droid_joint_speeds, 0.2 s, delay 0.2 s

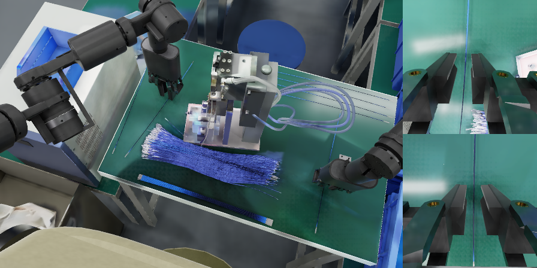R joints -32 64 26 -95 51 95 58, 435 -259 36, 21 0 -98, 1 -100 0, 16. L joints -147 -100 139 -38 -35 88 -28, 563 229 30, -2 -2 -100, -15 -99 2, 16. Camera 69 -40 938, 40 13 -91, 32 -95 0

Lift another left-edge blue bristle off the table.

[0.00, 0.00, 0.00, 0.00, 0.00, 0.00, 0.00, 0.77, 0.00, -0.01, -0.01, 0.01, 0.00, 0.01, 0.00, 0.76]
